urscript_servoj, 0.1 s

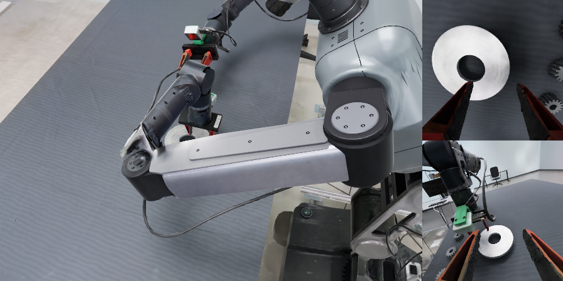R joints 11 119 -71 87 -33 -105, 384 -157 185, 11 99 -11, 96 -13 -25, 56. L joints -21 168 -63 23 90 -14, 316 -2 82, 2 -11 -99, -100 2 -2, 56. Camera 122 614 829, 17 -62 -77, -97 -26 0
servoj([0.1929, 2.0784, -1.2347, 1.5240, -0.5691, -1.8286]) # right
rq_move(101) # right
servoj([-0.3732, 2.9355, -1.0941, 0.4046, 1.5652, -0.2376]) # left
rq_move(102) # left

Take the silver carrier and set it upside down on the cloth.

servoj([-0.4040, 2.9238, -1.0778, 0.3735, 1.5616, -0.2560]) # left
rq_move(99) # left
